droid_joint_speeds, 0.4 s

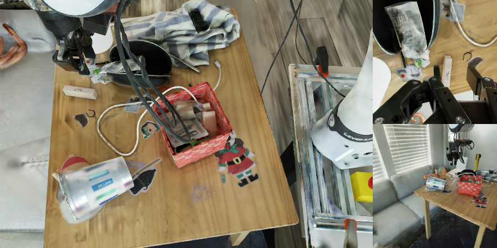R joints 1 16 0 -90 0 105 5, 643 11 125, -3 2 -100, 6 100 2, 41. Camera 414 391 625, 3 -45 -89, -100 -6 0

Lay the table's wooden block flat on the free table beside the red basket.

[0.01, 0.18, -0.01, 0.10, -0.01, 0.10, 0.03, 0.66]
